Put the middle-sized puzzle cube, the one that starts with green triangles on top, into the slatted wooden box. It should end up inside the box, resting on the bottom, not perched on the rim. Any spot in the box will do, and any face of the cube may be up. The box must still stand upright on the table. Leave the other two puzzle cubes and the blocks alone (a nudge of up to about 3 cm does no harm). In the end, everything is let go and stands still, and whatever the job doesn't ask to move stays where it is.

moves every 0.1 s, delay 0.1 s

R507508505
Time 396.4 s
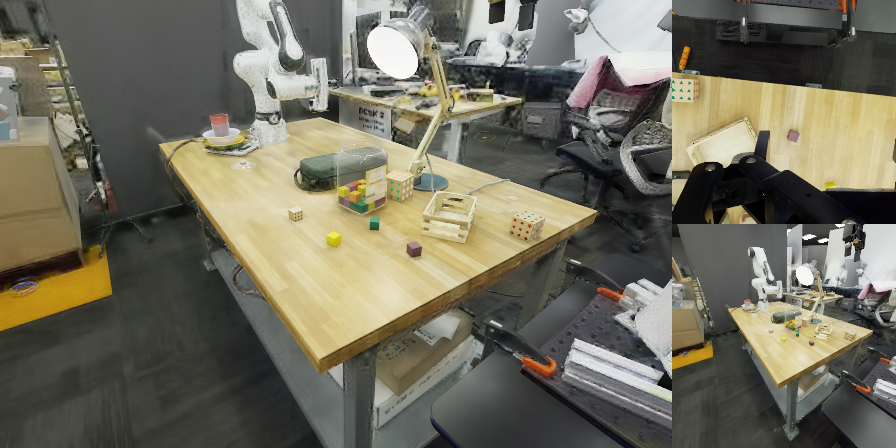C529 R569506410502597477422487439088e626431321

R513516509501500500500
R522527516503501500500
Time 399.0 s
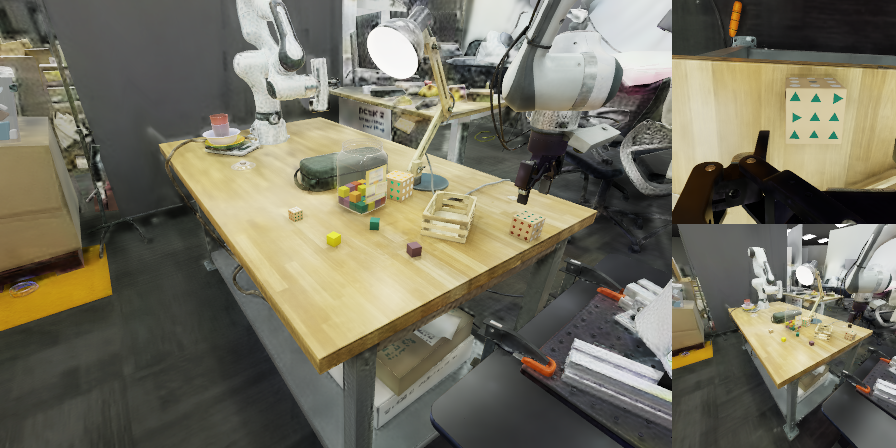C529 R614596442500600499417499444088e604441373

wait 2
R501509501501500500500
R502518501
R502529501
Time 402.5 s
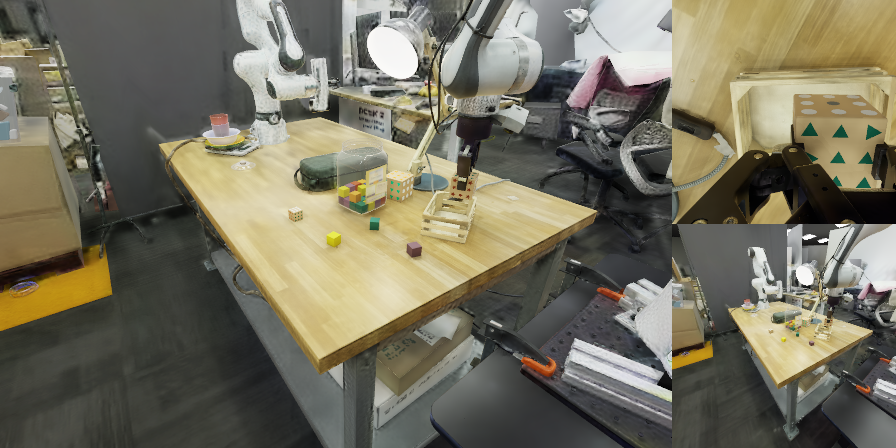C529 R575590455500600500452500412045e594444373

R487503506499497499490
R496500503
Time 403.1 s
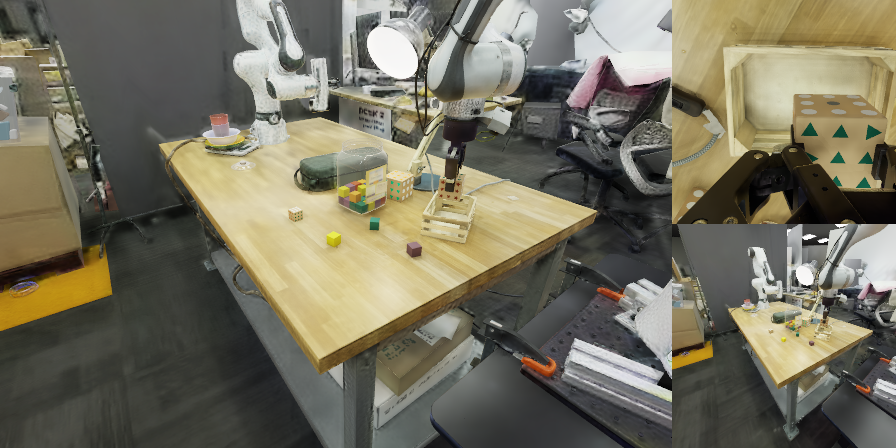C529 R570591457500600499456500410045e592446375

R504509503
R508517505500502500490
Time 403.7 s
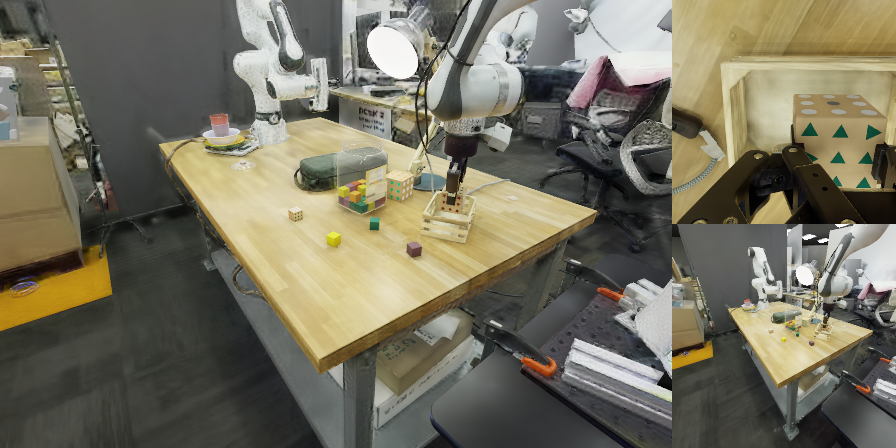C529 R573603458501600499454500411045e589452382

R500521502
R499518502
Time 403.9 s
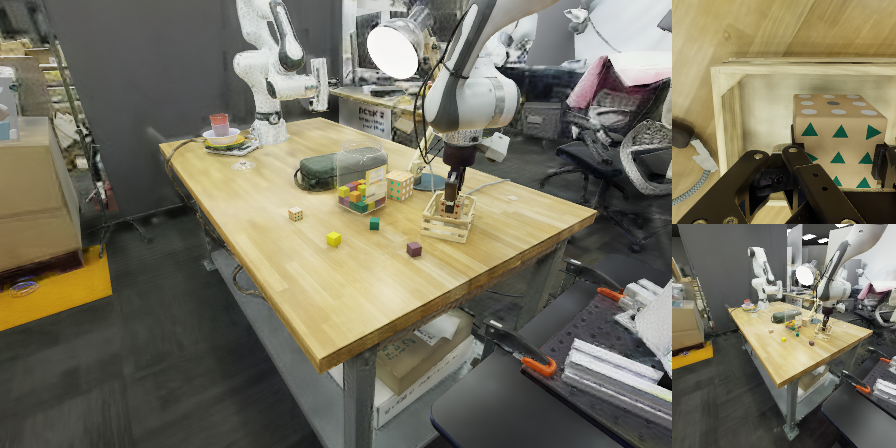C529 R573608458501600500454500411045e588455385

R498514502
R499511501
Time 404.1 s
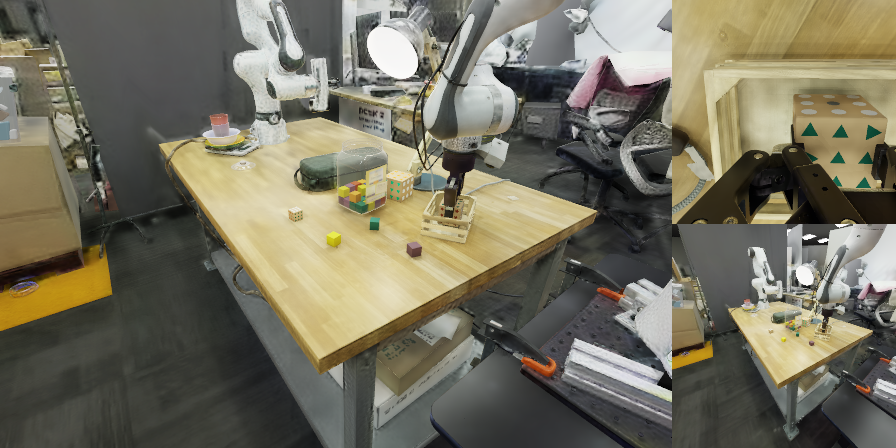C529 R573611458501600500454500411045e588457387

R500505501
hold
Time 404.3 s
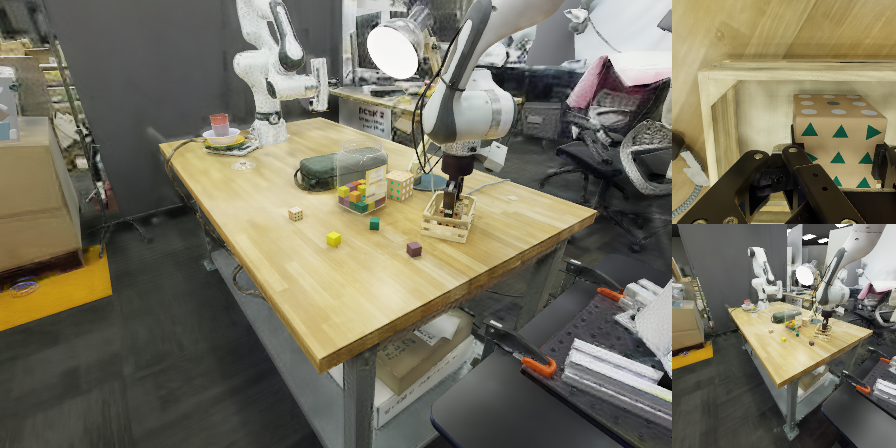C529 R573613458501600500454500411045e587458388

hold
hold
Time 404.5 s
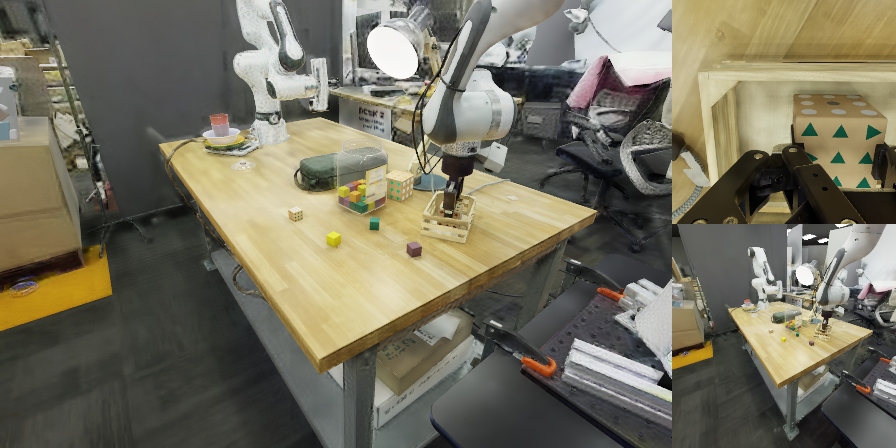C529 R573613458501600500454500411045e587458388

hold
hold
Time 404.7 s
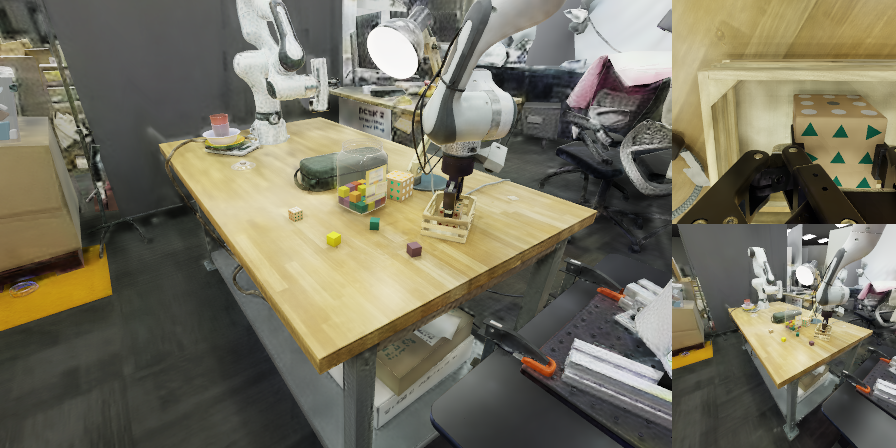C529 R573613458500600500454500411045e587458388

R500500500500500500540
R500500500500500500540
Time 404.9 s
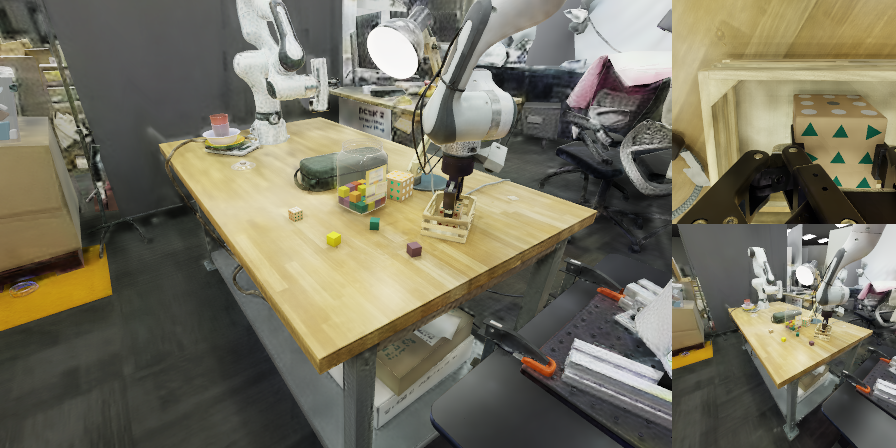C529 R573613458500600500454500411045e588458388

R500500500500500500540
R500500500500500500534
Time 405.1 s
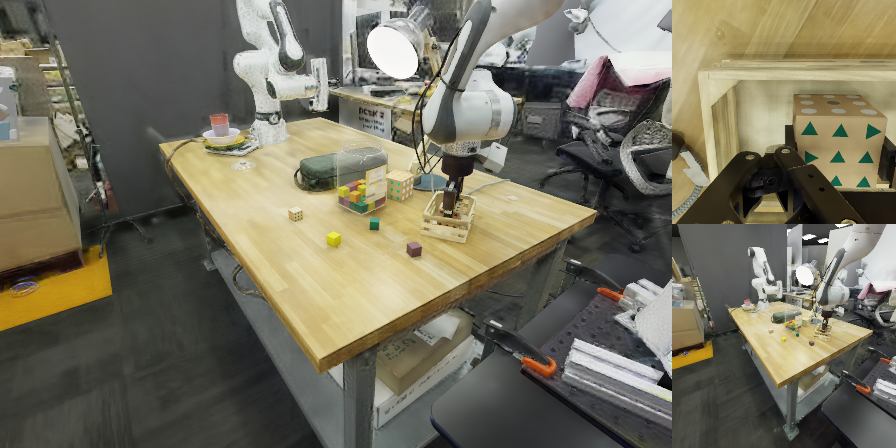C529 R573613458500600500454500411058e587458388

R500489500500500500525
R500478500500500500516
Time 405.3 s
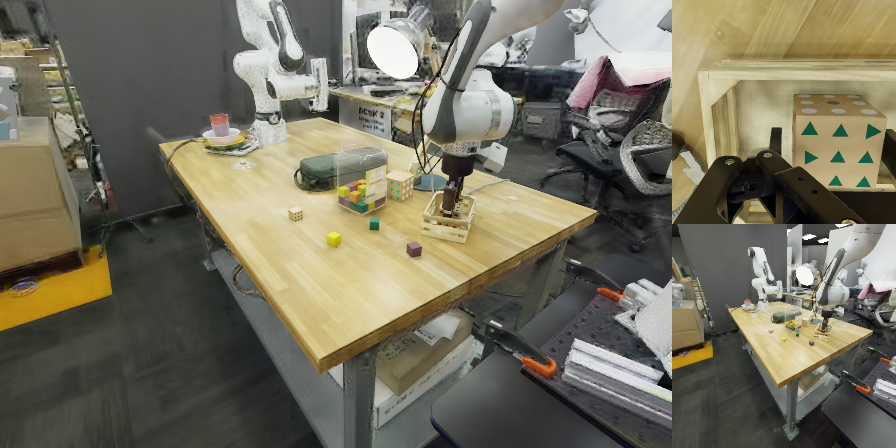C529 R572613458500600500454500411077e588458388

R501462499500500500506
R502455497
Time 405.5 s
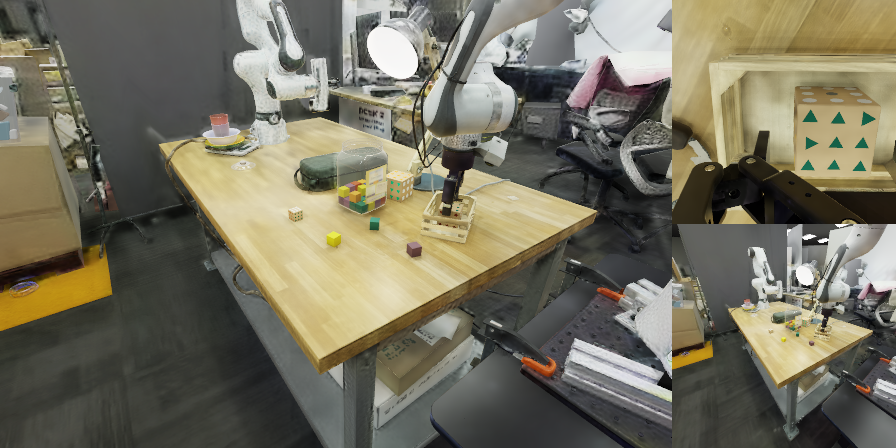C529 R572607459500600500454500411088e589455385

R501453497
R501454497
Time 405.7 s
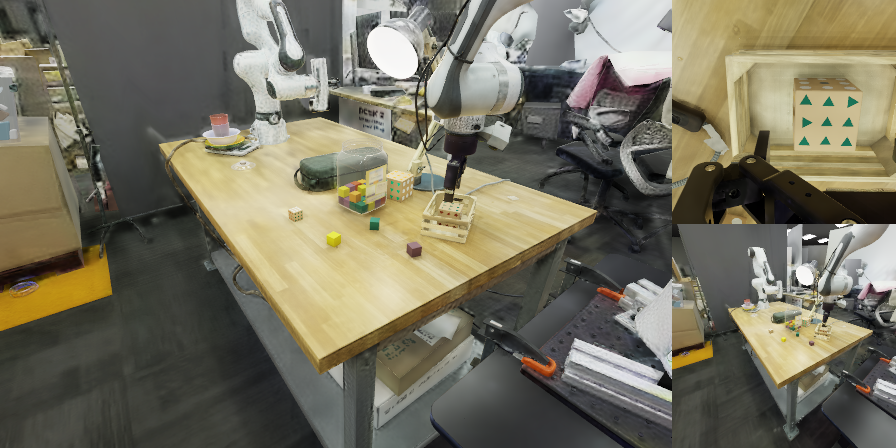C529 R572598459499600500454500411088e591449380

R502463498
R502471498
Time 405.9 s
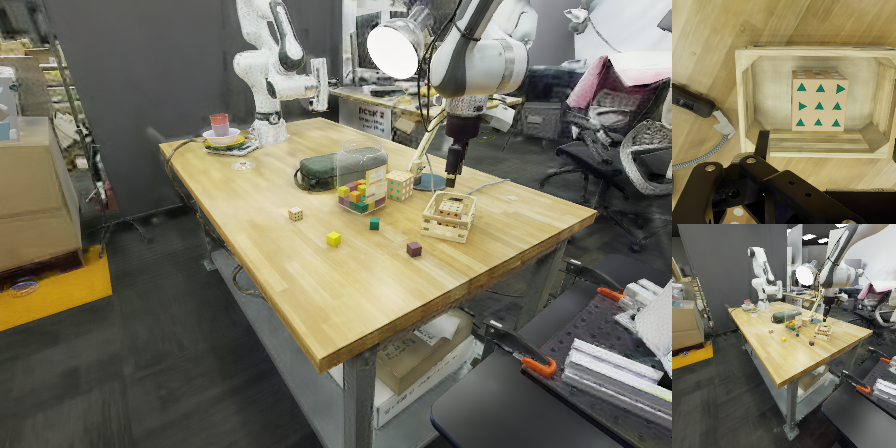C529 R572588459499600500454500411088e593445375

R502487498
R501496498
